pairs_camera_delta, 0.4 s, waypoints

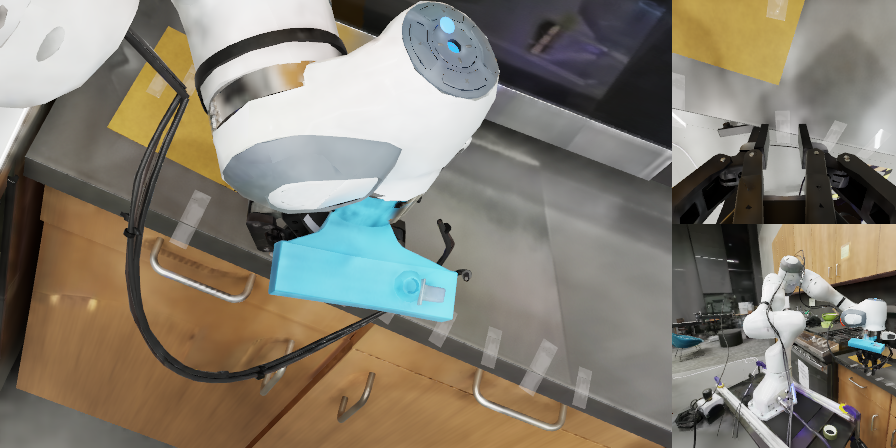R -31 32 948, -30 41 86, 95 19 24, 30. Camera 1008, 30 -41 -86

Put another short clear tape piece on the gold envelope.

position x=-4 y=+5 z=+9 rotation rx=-0.2 ry=+0.1 rz=-0.1 grip=+1
